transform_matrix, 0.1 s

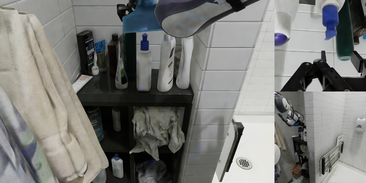R 803 323 226, 76 -11 -65, 14 99 -1, 52. Camera 137 488 397, 82 -19 -54, -23 -97 0
matrix: -0.641 0.136 0.755 0.803 0.081 0.991 -0.110 0.323 -0.763 -0.010 -0.646 0.226; gripper: 0.052

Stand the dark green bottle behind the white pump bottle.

matrix: -0.627 0.057 0.777 0.810 0.039 0.998 -0.042 0.335 -0.778 0.004 -0.628 0.231; gripper: 0.062
